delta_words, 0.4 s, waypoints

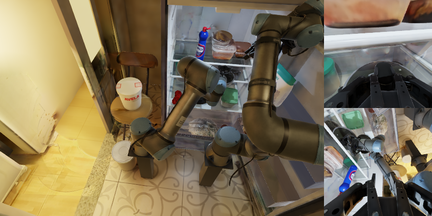R 420 525 786, -44 86 27, -42 7 -91, 36. L 460 884 1113, 32 28 90, 94 0 -33, 29. Camera 1384, 0 77 64, 100 0 0

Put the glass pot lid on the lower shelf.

R right 0 L right 1 down 2 away 2 tipaway 0 open 37
